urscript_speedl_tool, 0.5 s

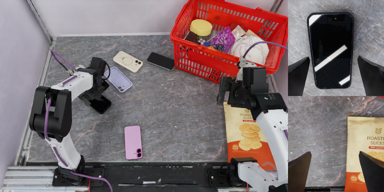R 301 774 419, -2 77 64, 99 9 -8, 83. L -262 919 521, -38 87 31, 64 0 77, 81. Camera 957, -3 87 49, 100 3 0

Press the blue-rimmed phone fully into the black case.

speedl(in_tool([0.000, 0.000, 0.000, 0.00, 0.00, 0.00]), a=5) # right
rq_move(0) # right
speedl(in_tool([0.000, 0.000, 0.000, 0.00, 0.00, 0.00]), a=5) # left
rq_move(0) # left
